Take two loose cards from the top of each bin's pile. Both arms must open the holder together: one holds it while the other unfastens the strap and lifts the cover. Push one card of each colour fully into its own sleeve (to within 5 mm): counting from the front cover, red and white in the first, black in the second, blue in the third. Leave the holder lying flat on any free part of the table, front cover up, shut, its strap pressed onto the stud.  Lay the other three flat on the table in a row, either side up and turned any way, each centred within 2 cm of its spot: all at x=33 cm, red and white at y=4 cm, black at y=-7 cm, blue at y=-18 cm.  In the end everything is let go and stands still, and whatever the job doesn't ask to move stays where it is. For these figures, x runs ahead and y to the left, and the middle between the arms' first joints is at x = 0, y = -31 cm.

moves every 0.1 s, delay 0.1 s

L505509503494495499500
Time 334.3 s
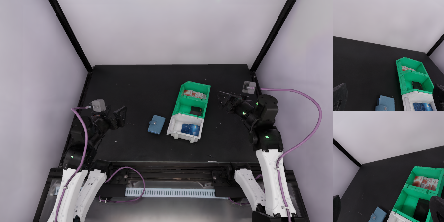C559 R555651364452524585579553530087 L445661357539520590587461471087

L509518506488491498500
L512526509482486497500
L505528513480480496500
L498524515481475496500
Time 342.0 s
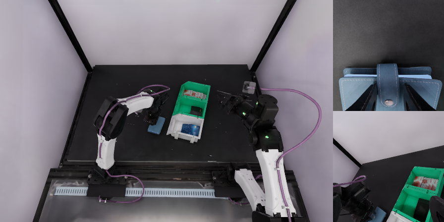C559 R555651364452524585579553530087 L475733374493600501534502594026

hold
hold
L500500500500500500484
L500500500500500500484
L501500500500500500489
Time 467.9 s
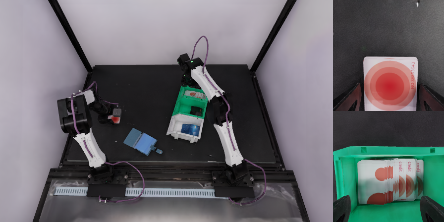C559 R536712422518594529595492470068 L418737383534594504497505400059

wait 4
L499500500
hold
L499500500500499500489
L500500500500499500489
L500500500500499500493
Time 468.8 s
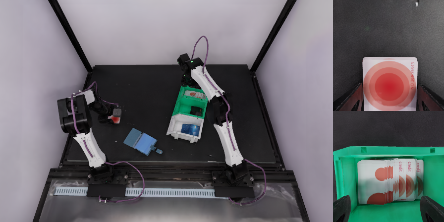C559 R536712422518594529595492470068 L418737383534594503497505400053

hold
hold
hold
L500500500500499500506
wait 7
L499496500
L499491500
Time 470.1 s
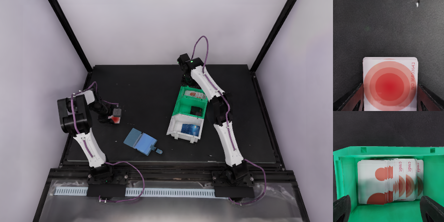C559 R536712422518594529595492470068 L418737383534594503497505400053

L503485496
L507479491
L513473485
L518469480
L516476484
L513484489
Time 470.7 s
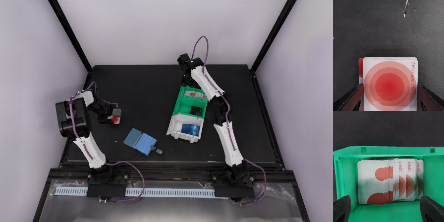C559 R536712422518594529595492470068 L420731379533594505499506400053

L508492495
L506496495
L506495496
L506496496
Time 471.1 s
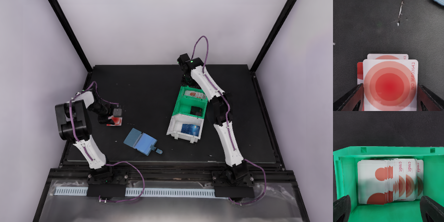C559 R536712422518594529595492470068 L421730378533594505500505400053

L505496497
L504496498
L501496500
L500497501
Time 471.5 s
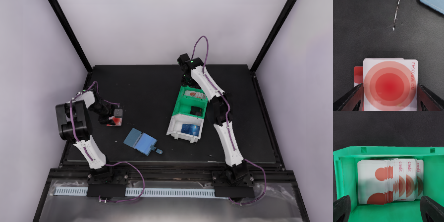C559 R536712422518594529595492470068 L422729377534594503498504400053

hold
hold
hold
R493499488503494501496 L510500491501507500500
R485499475507488503500 L521501481500514500500
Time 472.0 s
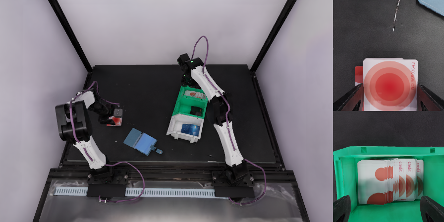C559 R536713421518594529595491470067 L422729377534594503498504400053

R483495473508487504500 L524501478500516500500
R469479480516483509493 L527500476501519501500
R459474488521481512493 L526500474502520501500
R466485485516482510495 L522502475501518501500
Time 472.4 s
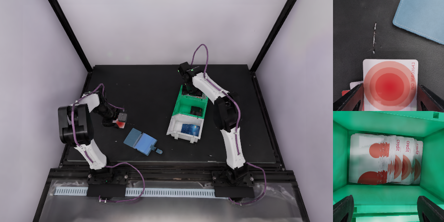C559 R534714408513593534598493482058 L432729369534594497482504402053

R466489481515481509493 L523502474501519501500
R464490481515481510493 L523502474501520501500
R469492481513483509500 L521503476501518501500
R466488478514481509493 L519506478501517501500
